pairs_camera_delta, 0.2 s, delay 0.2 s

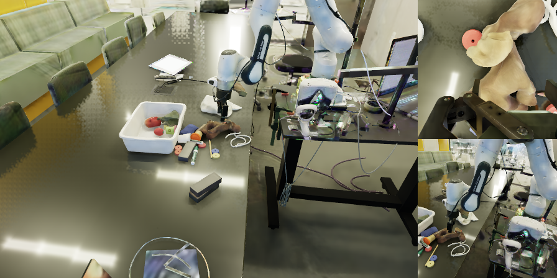R 63 -115 1450, -9 82 56, 16 57 -81, 83. Camera 833, 0 -82 -58

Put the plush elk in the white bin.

position x=-3 y=+30 z=+22 rotation rx=+0.1 ry=-2.6 rz=-2.0 grip=+1
